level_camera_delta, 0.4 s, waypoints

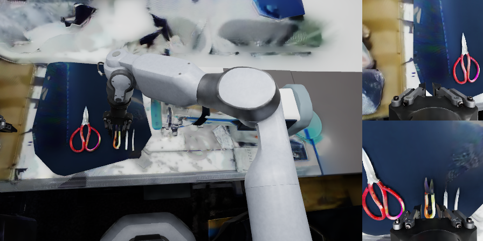R -121 802 271, -11 93 -34, 99 12 1, 32. L -401 688 238, 24 96 11, 97 -25 4, 14. Camera 829, 13 91 40, 99 -14 0

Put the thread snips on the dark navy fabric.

R500453496507504500501 L500500500500500500501
